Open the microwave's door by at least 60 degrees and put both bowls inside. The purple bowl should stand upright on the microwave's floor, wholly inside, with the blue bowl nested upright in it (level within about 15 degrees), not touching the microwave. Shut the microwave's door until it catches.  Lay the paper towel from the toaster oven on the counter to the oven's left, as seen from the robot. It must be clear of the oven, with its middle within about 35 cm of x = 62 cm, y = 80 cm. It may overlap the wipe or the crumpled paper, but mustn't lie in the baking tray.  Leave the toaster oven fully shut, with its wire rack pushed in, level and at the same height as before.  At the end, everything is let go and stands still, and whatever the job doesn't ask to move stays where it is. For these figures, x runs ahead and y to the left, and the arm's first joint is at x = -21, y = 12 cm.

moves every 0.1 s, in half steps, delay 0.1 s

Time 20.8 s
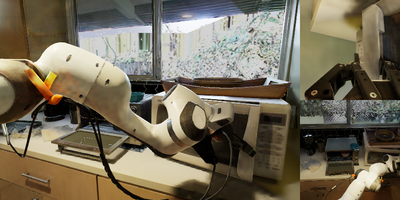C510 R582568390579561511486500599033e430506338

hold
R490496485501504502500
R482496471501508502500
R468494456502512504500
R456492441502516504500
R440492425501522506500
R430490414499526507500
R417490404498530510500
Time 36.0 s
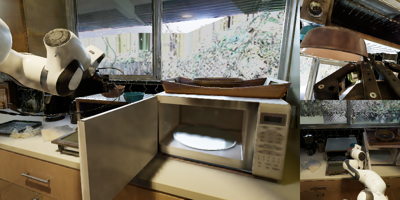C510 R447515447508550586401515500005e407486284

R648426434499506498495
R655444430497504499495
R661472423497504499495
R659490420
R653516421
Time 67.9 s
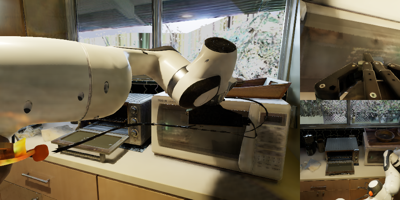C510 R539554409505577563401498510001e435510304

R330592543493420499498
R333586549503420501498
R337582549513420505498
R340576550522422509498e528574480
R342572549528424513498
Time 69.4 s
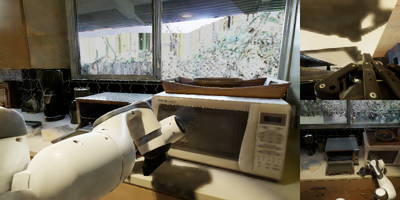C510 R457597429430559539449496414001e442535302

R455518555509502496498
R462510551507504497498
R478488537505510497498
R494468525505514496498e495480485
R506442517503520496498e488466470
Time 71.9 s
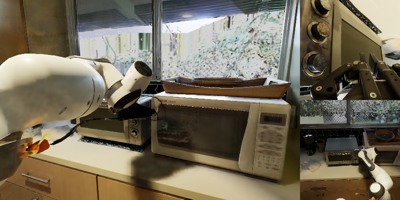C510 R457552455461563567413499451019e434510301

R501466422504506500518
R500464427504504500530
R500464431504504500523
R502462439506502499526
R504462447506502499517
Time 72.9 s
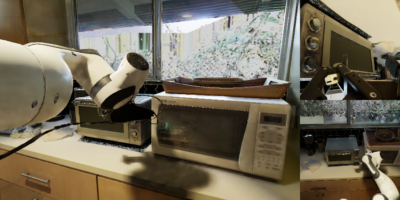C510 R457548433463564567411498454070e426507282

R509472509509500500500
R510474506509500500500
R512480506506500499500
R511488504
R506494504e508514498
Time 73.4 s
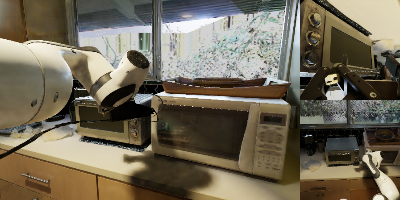C510 R457545434463562569411500454070e426507282

R502498504e506512499
hold
R499504503
R499504503
R501504502
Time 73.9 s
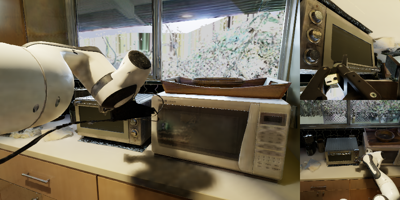C510 R457544434463561570412500453070e427509282

hold
hold
hold
hold
hold
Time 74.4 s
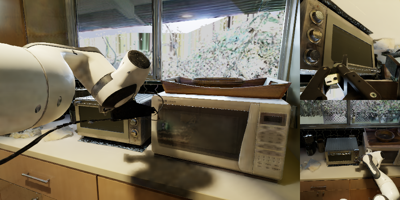C510 R458544434463562570412500453070e427509282

hold
hold
hold
hold
hold
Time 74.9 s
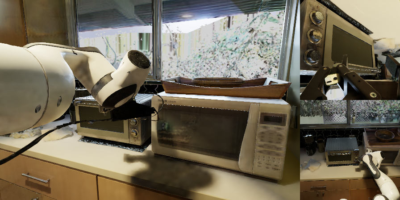C510 R458544434463562569411500454070e427509282

hold
hold
hold
hold
hold
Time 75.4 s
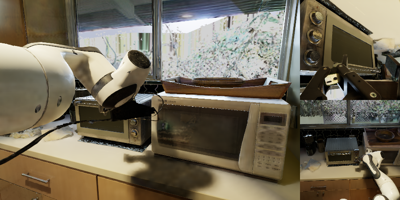C510 R458544434463562569411500453070e427509282

hold
hold
hold
hold
hold
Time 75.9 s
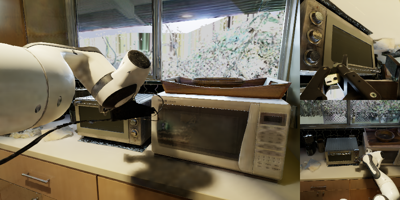C510 R458544434463562569411500453070e427509282

done
